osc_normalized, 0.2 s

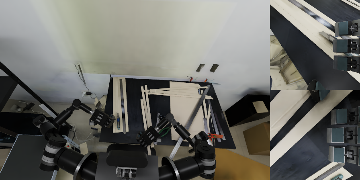R 244 -130 28, 47 12 -88, 16 -99 -5, 22, tips -112 -67 130, -100 -100 126, -72 -113 125, -49 -131 118. L 359 258 86, 49 7 -87, 16 -99 2, 43, tips -110 65 132, -108 113 133, -85 132 132, -62 152 125. Camera -87 -24 1340, 54 1 -84, 5 -100 2

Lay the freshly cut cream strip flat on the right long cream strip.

[0.082, -0.017, -0.003, -0.001, -0.001, -0.027, 0.62, 0.000, 0.000, 0.000, 0.000, 0.000, 0.000, 0.000, 0.000, 0.000, 0.000, 0.000, 0.000, 0.000, 0.000, 0.000, 0.000, 0.000, 0.000, 0.26, 0.000, 0.000, 0.000, 0.000, 0.000, 0.000, 0.000, 0.000, 0.000, 0.000, 0.000, 0.000]
